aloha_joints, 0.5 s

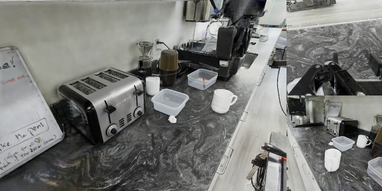R joints 6 -27 6 -136 12 106 13, 378 127 303, -8 14 -99, 14 98 13, 57. Camera 321 519 447, 55 -66 -52, -78 -63 -3
[0.096, -0.473, 0.112, -2.369, 0.216, 1.848, 0.235, 0.65]

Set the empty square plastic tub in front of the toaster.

[0.057, -0.311, 0.130, -2.388, 0.091, 2.128, 0.179, 0.50]
